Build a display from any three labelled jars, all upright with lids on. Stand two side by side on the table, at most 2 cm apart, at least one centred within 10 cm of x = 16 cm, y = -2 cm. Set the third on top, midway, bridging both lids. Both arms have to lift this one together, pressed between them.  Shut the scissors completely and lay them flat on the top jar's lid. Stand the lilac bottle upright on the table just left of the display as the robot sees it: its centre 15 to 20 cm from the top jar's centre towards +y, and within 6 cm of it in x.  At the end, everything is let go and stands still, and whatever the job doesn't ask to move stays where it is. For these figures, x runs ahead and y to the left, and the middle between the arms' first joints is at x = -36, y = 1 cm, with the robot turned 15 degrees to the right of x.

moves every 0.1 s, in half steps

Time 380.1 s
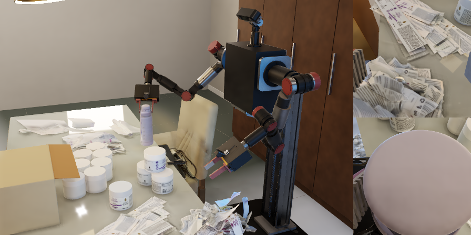C520 R458674756497565424400500503062e517664802 L530675583420558483479501598069e611675647

R558502387497494501490
R560500388498494499490
R562500387500494500490
R562498388500494500490
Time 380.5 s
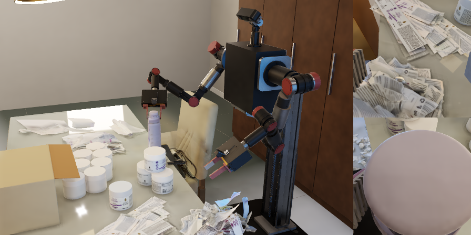C520 R471674732501565424400500499062e526668788 L530675583420558483479501598069e611675647

R560498388500494500490e540508449
R560500388500494500490e540506453
R560500392500494500490
R560498392498494499490
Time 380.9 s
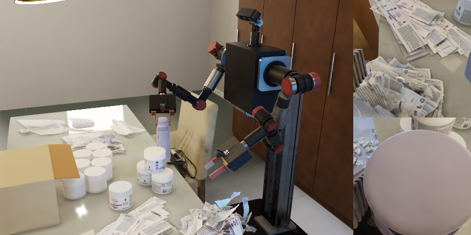C520 R484674708504565424400500495062e534669776 L530675583420558483479501598069e611675647

R558498393498494499490
R557500395500494500490
R558498400499494502490
R557498402499494502490
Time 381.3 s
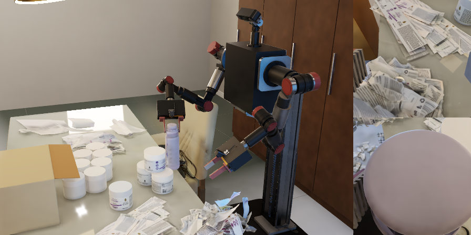C520 R496675686507565424400500491062e542667766 L530675583420558483479501598069e611675647

R555498401500494500490
R554496403500494500490
R554496405500494500490
R554496405498494499490e510480467
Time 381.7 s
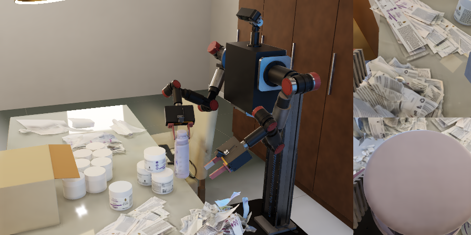C520 R507675665510565425401500487062e547662756 L530675583420558483479501598069e611675647

R547496406e503478469
R538498407500496500490
R520500409500498500490
R503500410499502502490
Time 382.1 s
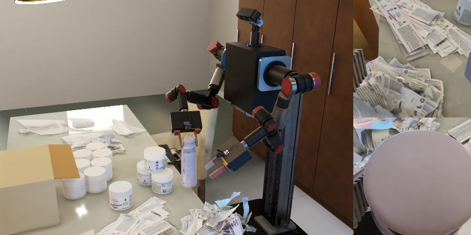C520 R514675644512565425401500485062e546656749 L530675583420558483479501598069e611675647

R483502417499506502490
R467502426499510502490e456460475
R459504432499510502490e450460480
R457506437499510502490
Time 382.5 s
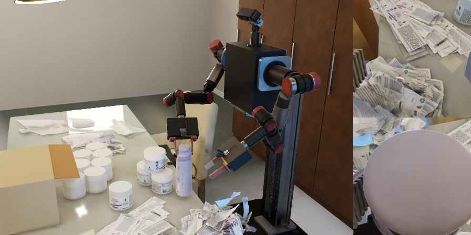C520 R507677629506565424400500492062e539648744 L530675583420558483479501598069e611675647

R472516464500506500490
R488524487
R494524498
R497518501
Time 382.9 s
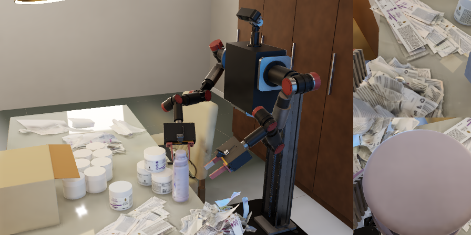C520 R504682625505565424400500494062e536644742 L530675583420558483479501598069e611675647

R500508500
hold
hold
hold
R498502499499502502514
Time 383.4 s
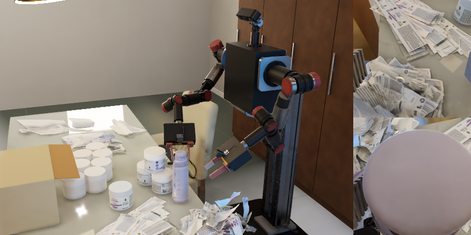C520 R504682625504565424400500494063e536645742 L530675583420558483479501598069e611675647

R500502500500502500509
R500500500500500500506
hold
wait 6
R500498513
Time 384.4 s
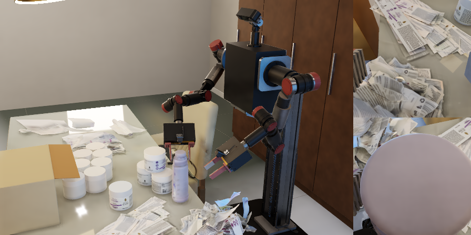C520 R503681625504564423400499494071e537645743 L530675583420558483479501598069e611675647

R499494525
R500494536
R497492544
R497496567503494499500
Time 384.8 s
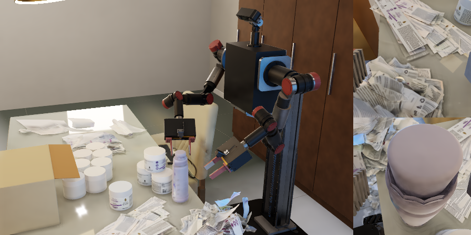C520 R504678634505564423400499493071e539651747 L530675583420558483479501598069e611675647

R496498588504488499500e487542546
R491502607506486502500e482544555
R490504620506486502500
R484516620506484500500
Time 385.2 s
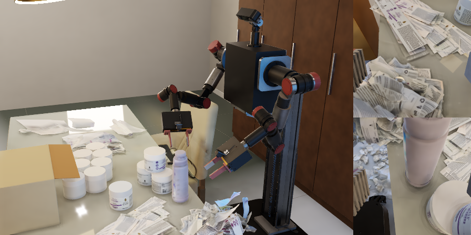C520 R503679657513567427402498481071e536659758 L530675583420558483479501598069e611675647

R477528617506482500500
R469544610506482502500
R465558602504480501500
R460566594504480499500
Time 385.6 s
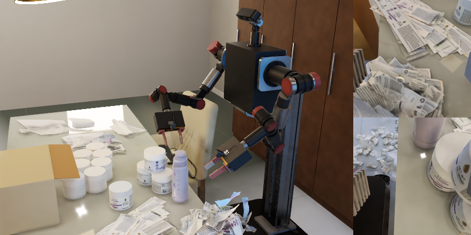C520 R496689680523570432406498466071e529664770 L530675583420558483479501598069e611675647

R454572585504482499500
R452576580504482501500
R449578577504482501500
R452580574504482499500
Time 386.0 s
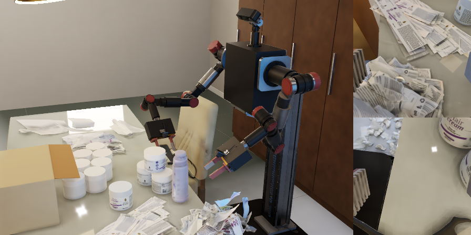C520 R487707698533572439412499452071e521664780 L530675583420558483479501598070e611675647

R454580573504482501500
R469570557502490501500
R483562541503496499500
R495548526
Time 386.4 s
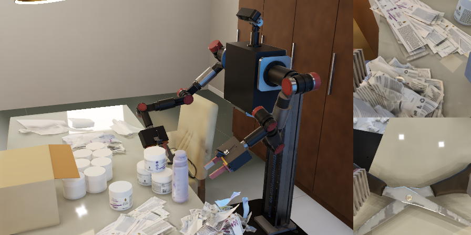C520 R480722710537573443416500446071e515661785 L530675583420558483479501598070e611675647

R499532515
R499516508
R499504502
hold
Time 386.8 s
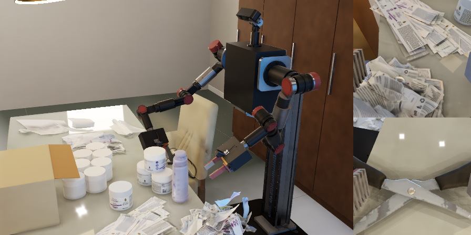C520 R480724710537573443416500445071e514661785 L530675583420558483479501598070e611675647

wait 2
R499510502
R497520503
R497518501
R500514500
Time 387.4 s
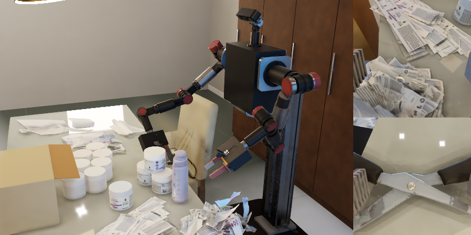C520 R480728711537573443416500445071e514661785 L530675583420558483479501598070e611675647

R501514498
R501512498
R500506500
hold
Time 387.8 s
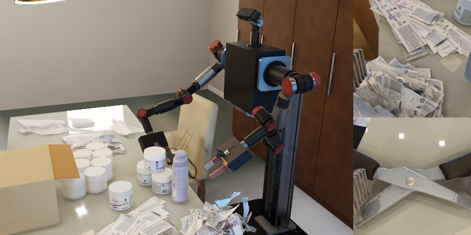C520 R480730711537573443416500446071e514660785 L530675583420558483479501598070e611675647

hold
hold
R500500500500500500460
R500500500500500500460
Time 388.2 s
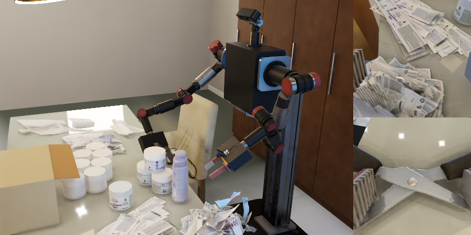C520 R480730711537573443416500446055e513660785 L530675583420558483479501598070e611675647

R500500500500500500460
R500500500500500500460
R500500500500500500464
R500500500500500500476
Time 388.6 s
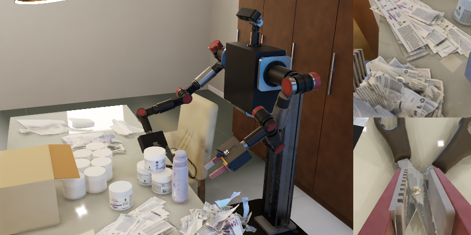C520 R479729710536573442416499446014e513660785 L530675583420558483479501598070e611675647

R500500500500500500487
R500500500500500500487
R500500500500500500487
R500500500500500500523
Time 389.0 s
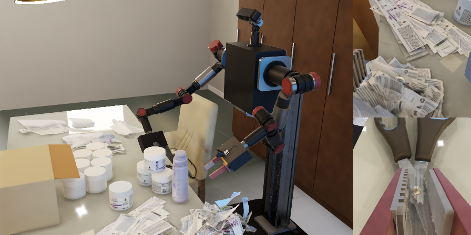C520 R479729710536573442416499446017e513660785 L530675583420558483479501598070e611675647

R500500500500500500523
R500500500500500500517
R500500500500500500505
hold
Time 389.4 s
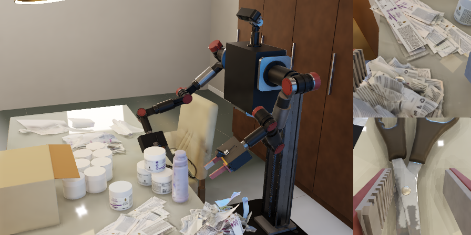C520 R479729710536573442416499446036e513660785 L530675583420558483479501598070e611675647

hold
hold
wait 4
R512502496503504503500
R524502494509508505500
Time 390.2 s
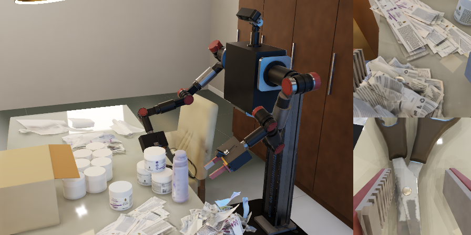C520 R480729710534575443415499448036e515662785 L530675583420558483479501598070e611675647

R518504496508504503495
R504502499502500501495
R500500500500500500490
R500498500500500500490
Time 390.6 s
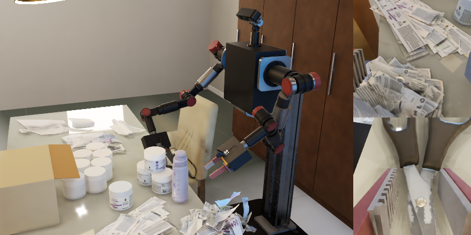C520 R482730710533576445414500449027e519664786 L530675583420558483479501598070e611675647

R500498500500500500490
R500500500500500500490
R500500500500500500490
R500500500500500500490
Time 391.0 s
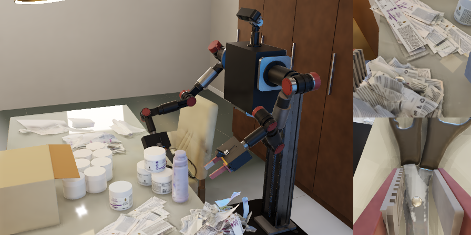C520 R483730710533576445414500448020e519664786 L530675583420558483479501598070e611675647

R500500500500500500495
R500500500500500500495
R498486499500500500495
R497472501500500500505
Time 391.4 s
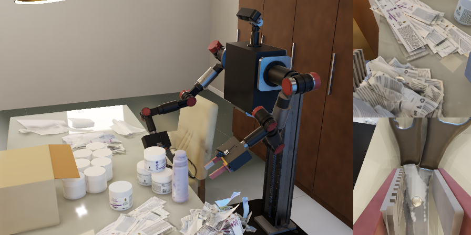C520 R483729710534577445415500448020e519664786 L530675583420558483479501598070e611675647

R494466498
R490462492
R493478495
R496496499
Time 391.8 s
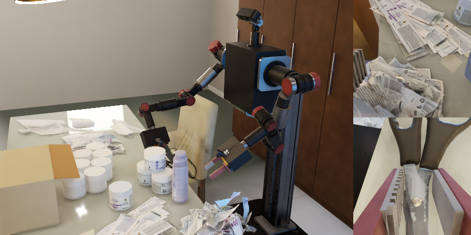C520 R481723709533577445415500448020e517663785 L530675583420558483479501598070e611675647

hold
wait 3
R501482496
R500466494
R497434490
